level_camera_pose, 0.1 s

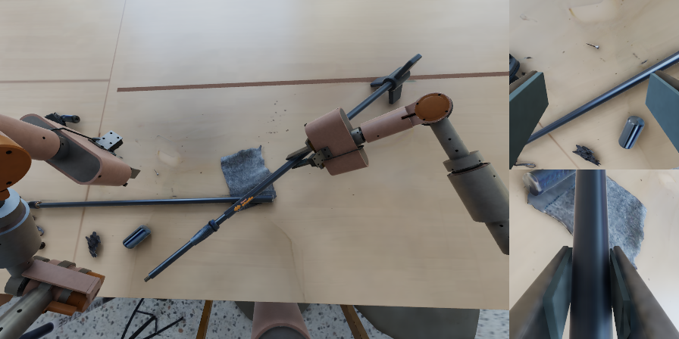R 82 536 152, -74 66 -14, -54 -46 70, 20. L -313 435 117, -8 99 10, 83 12 -54, 60. Camera 613, -4 97 23, 100 4 0
R521634288426566486446454570020 L422609279492599510583512446060

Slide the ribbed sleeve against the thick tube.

R516633294424565492452454575001 L425605280489599512572516432060
